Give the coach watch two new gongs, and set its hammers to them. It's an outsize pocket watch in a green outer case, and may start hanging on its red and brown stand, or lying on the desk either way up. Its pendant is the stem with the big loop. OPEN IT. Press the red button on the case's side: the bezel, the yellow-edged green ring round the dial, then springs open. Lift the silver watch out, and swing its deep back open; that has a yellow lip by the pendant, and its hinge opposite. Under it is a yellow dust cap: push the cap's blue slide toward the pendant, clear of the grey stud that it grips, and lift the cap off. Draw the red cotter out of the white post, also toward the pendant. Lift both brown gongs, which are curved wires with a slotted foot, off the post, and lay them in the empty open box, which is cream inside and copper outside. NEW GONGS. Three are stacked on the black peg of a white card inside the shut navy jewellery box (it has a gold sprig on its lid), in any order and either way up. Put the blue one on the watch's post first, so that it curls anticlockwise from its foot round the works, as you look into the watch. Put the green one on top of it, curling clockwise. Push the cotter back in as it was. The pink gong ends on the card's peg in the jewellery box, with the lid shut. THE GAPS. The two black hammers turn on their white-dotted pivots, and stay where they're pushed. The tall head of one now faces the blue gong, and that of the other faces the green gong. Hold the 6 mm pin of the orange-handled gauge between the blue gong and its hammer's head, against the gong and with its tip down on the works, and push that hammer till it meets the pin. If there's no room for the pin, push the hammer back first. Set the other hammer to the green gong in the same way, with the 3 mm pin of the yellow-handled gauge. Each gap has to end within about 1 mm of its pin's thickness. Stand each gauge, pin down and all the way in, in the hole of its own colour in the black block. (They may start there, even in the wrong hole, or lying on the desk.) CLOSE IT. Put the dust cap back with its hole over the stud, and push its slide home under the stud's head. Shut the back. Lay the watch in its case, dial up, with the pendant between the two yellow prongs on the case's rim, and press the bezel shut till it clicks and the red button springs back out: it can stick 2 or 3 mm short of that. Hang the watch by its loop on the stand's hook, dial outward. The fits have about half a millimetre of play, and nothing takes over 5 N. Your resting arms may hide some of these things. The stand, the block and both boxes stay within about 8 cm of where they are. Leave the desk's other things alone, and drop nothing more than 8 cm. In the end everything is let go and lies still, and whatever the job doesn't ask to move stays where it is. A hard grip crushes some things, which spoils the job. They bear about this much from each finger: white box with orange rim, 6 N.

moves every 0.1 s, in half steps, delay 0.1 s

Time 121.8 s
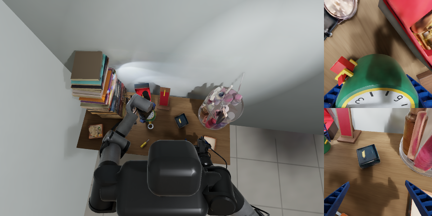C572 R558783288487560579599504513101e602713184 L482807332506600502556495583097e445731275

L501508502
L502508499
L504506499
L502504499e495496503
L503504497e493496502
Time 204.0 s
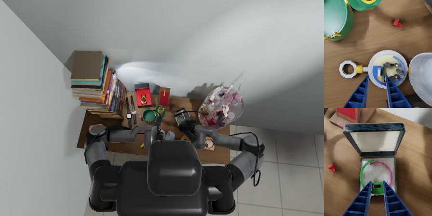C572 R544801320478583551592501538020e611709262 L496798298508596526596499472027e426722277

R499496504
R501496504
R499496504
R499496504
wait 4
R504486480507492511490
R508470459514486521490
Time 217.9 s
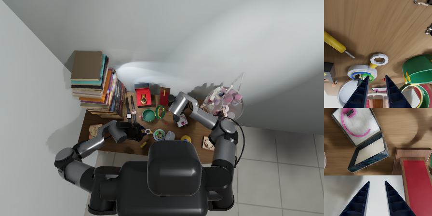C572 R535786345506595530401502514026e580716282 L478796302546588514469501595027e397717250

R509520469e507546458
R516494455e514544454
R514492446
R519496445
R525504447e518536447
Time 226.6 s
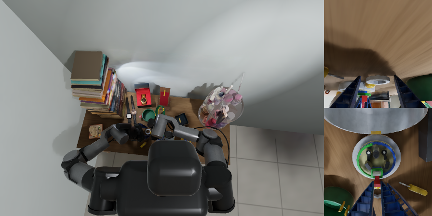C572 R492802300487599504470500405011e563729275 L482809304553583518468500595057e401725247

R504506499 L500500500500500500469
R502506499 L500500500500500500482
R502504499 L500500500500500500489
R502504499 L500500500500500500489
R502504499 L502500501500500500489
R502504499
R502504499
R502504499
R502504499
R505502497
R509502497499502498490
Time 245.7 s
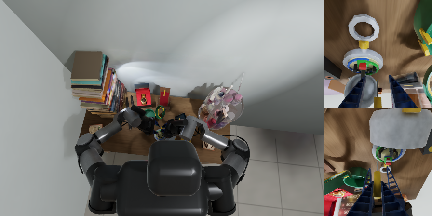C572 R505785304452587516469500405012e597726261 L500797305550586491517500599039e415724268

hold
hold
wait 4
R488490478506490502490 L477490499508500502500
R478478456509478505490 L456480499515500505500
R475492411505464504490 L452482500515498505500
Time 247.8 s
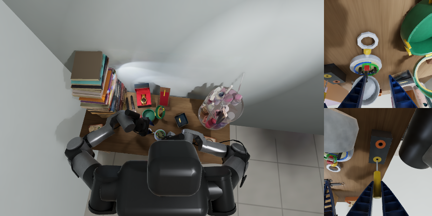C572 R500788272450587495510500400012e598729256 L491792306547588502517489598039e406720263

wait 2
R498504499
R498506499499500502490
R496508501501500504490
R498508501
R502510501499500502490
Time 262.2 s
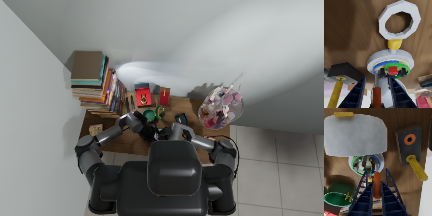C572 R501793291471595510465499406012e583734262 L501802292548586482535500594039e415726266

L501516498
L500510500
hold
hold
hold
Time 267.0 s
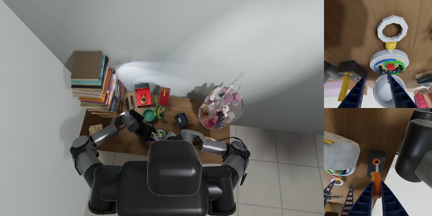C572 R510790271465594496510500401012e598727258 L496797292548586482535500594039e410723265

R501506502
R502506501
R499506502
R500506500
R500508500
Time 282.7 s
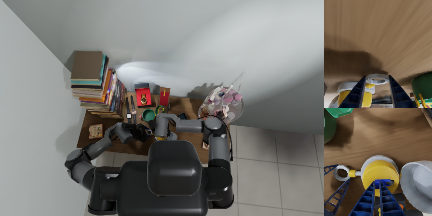C572 R504798295498600500596502472007e568714286 L485808302547587515469501595038e404727248

R523506492 L488504505
R521506494 L486504506
R519506493 L486506506
R514504496 L486506506
R509502497 L484506505
R511502497 L484506505
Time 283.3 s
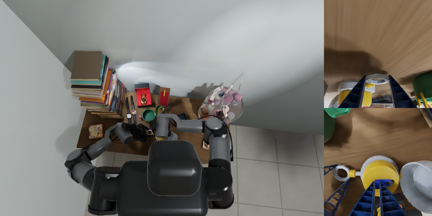C572 R505798295499600500596501472007e568714286 L485808302547587515469501595038e404727248

R511502497 L486506506
R512502495 L486506506
R512502495 L486506506
R512502495 L486506506
R511502497 L486506506
R511502497 L486506506
R512502495 L486506506
R505500504 L486506506
R498498512 L486506506
R500500508 L486506506
R504500501 L486504504
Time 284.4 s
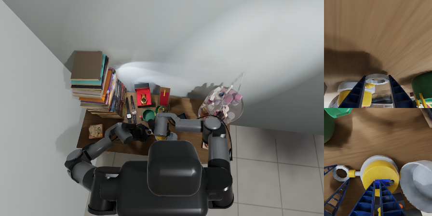C572 R504798296500600499596500472007e567714286 L484808303547587515469500595038e404727248

R512502495 L489504503
R517504493 L491504501
R521504492 L491504501
R524504491 L491504501
R526506491 L489504503
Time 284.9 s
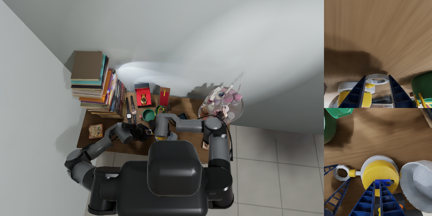C572 R504798295498600500596502472007e568714286 L485808303547587515469500595038e404727248

R528506492 L486504504
R528506492 L486506504
R525506493 L484506505
R523506492 L481508507
R523506494 L481508507
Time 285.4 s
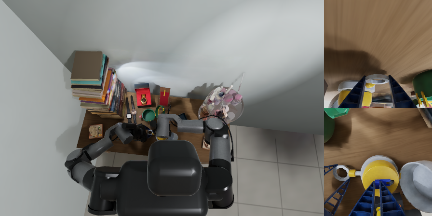C572 R505798295497600500596502472007e569714286 L486808302548587515469501595038e404727248

R518506495 L481508507
R514504496 L481508507
R514504496 L481508507
R514504496 L481508507
R514504496 L481508507
R514504496 L481508507
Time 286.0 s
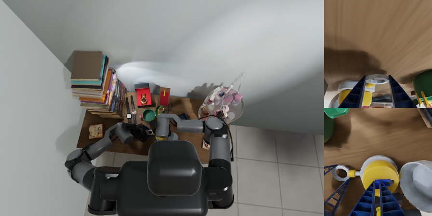C572 R505798295498600500596502472007e569714286 L486808302548587515469501595038e404727248

R514504496 L481508507
R514504496 L481508507
R514504496 L481508507
R514504496 L481508507
R509502505 L481508507
R503498511 L481508507
R502500507 L481508507
R506500502 L484508505
R512502495 L485506502
R515504492 L485506502
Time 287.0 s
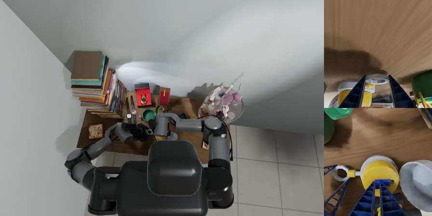C572 R505798296499600500596501472007e568714286 L485808303547587515469500595038e404727248

R519504491 L485506502
R523504492 L485506502
R526506491 L484506504
R528506492 L484508505
R530506492 L482508505
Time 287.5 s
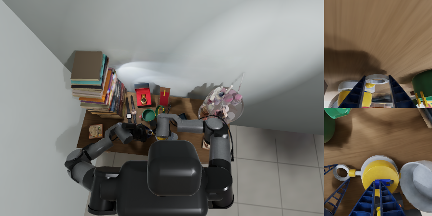C572 R505798295497600500596503472007e570714286 L486808302548587515469501595038e404727248

R528506492497502495493 L482508505
R527506494498502493493 L479508506500498506490
R525506493498502493493 L479508508500498506490
R520504496498502493493 L479508508502500507490
R516504496498502493493 L479508508502500507490
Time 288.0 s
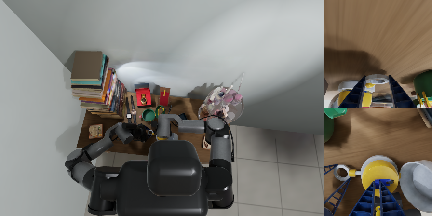C572 R506798295497600501596503472007e571714286 L486808302548587515469501595038e404727248

R516504496498502493493 L479508508
R516504496498500493493 L479508508
R516504496497500495493 L479508508
R516504496 L479508506
R518504497 L479508506
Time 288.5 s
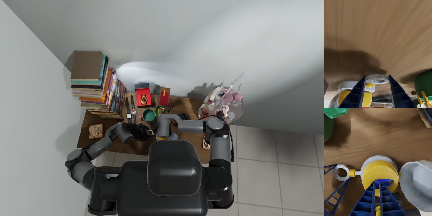C572 R506798295498600500596502472007e570714286 L486807302548587515470501595038e405727248

R518504497 L479510506
R518504497 L479510506
R518504497 L479510506
R511502505 L479510506
R504498514 L479510506
R503500509 L479510506
R506500502 L480508504
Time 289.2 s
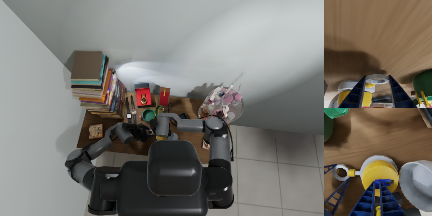C572 R505798295498600499596501472007e569714286 L485808303547587515469500595038e404727248

R510502495 L482508503
R515504492 L483508501
R522504490 L485508502
R526504489 L485508502
R528504490497502495493 L482508503
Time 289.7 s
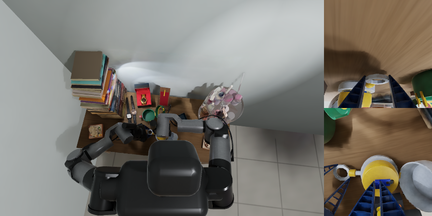C572 R505797295497600500596503472007e570714286 L486808303547587515470500595038e404727249

R530506490498502493493 L480508504
R530506492498502493493 L479508506
R530506492498500493493 L479510506
R530506492498502493493 L477510508
R527508494496502493493 L475510507
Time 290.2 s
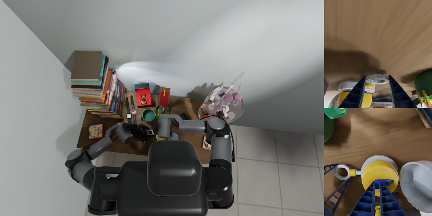C572 R506797295496600501596504472007e571714286 L486807302548587515470501595038e405727249

R520506496496502493493 L475510507
R513504498498502493493 L475510507500498506490
R514502496498500493493 L475510507500498506490
R514502496498500493493 L475510507500498506490
R514502496498500493493 L475510507
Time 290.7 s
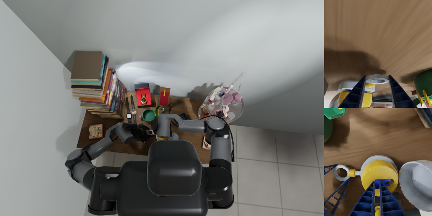C572 R506797295498600500596502471007e571714286 L486807302548587515470501595038e405727249

R514502496 L475510507
R514502496 L475510507
R516502496 L477510508
R516502496 L477510508
R516502496 L477510508
R507504496 L477510508
R501506498 L477510506
R491506501 L477508506
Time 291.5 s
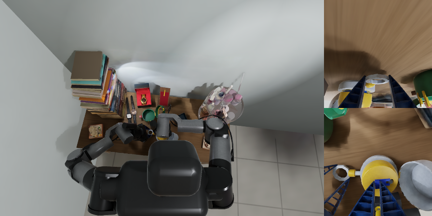C572 R506798295499600500596501471008e568714286 L486808302547587515470501595038e405727249

R482504503 L479508506
R477502506 L484506505
R475500507 L489504503
R477500506 L494502500
R480498504
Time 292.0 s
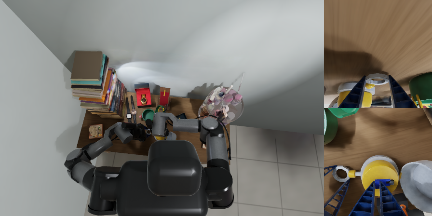C572 R502799296502600499596498471008e563714287 L483809303545588515469500595038e404727249

R487496500
R494496498
R494496498
R494498500
R494498500
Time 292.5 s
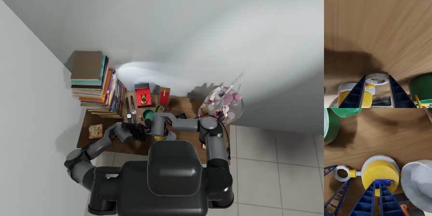C572 R502799296502600499596498471007e563714287 L483809303545588515469499595038e404727249

R494498500
R494498500
R494498500
R494498500
R496498501
R496498499
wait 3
R500500500
R502500501
hold
R502502501
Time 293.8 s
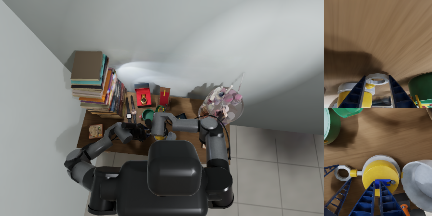C572 R501798296501600499596499471007e563714287 L483809303545588515469499595038e404727248

R502504501
R502506501
R502504501
R502504501
R502504501
R502504499
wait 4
R504500501
R504498501
R508498500
R511498499
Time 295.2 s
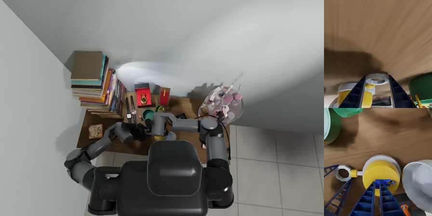C572 R501799296500600499596500472007e563715286 L483809303545588515469499595038e404727248

R510500501
R506502500
R504504499
R504506499
R504506501
R506504500
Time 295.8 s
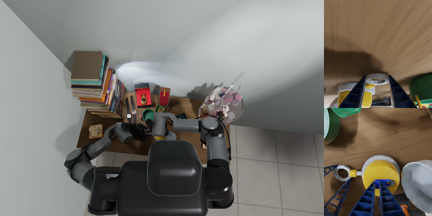C572 R501799296500600499596500471007e564715286 L483809303545588515469499595038e404727248

R506502500
R506502500
R506502500
R506502500
R504502499
R504502499
R506502500
R508502500
R509504499
R511506499
R511506497
R514506496
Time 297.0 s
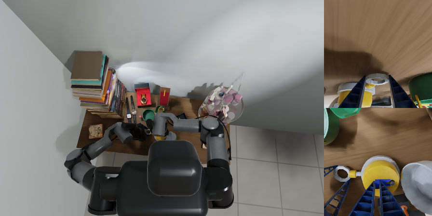C572 R502799296499600500596500471007e565715286 L483809303545588515469499595038e404727248

R518506495
R523506494
R525508493
R523508492
R523508492
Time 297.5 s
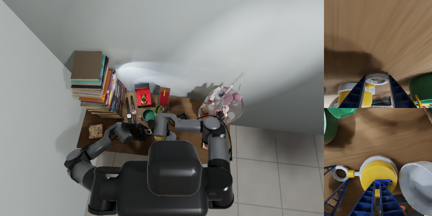C572 R503799296498600500596502472007e566715286 L483809303545588515469499595038e404727248

R523508492
R519508493
R516508495
R509504497
R502502499
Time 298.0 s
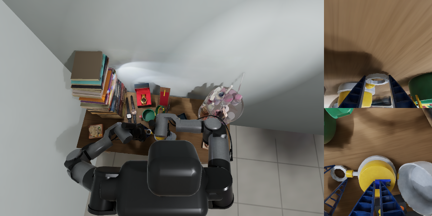C572 R504799296499600500596501472007e567715286 L483809303545588515469499595038e404727248

R502502499
R504502499
R504502499
R505502497
R505502497
R504502499
R504502499
R505502497
R505502497500500500514
R505502497500500500508
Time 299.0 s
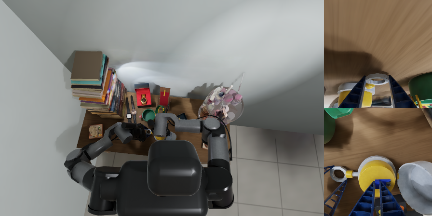C572 R504799296500600500596500471010e567714287 L483809303545588515469499595038e404727248

R504474499498500499505
R499446502
R514416508494480505500
R528396511486458510500
R545394516486442519500
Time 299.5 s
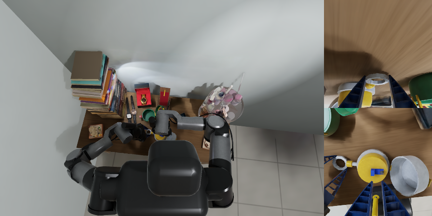C572 R508785294499600491599500487016e573708288 L483809303545588515469500595038e404727248

R550402513488430526500
R556428509499430531500
R555450504508432536500
R555486490521436536500
R553512485533442535500e616508416
